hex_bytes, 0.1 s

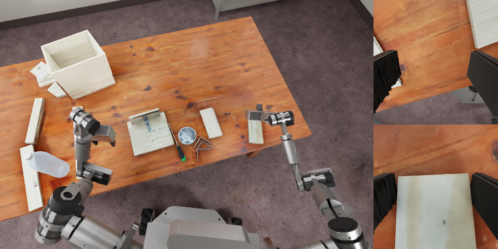R 390 1149 546, 4 85 52, 100 0 -7, 72. L -366 1015 329, 0 100 -1, 100 0 -9, 72. Camera 1172, 1 92 38, 100 -1 0

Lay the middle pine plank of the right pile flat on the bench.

83E7F97A87FF7F67FE00080080080080080080000A
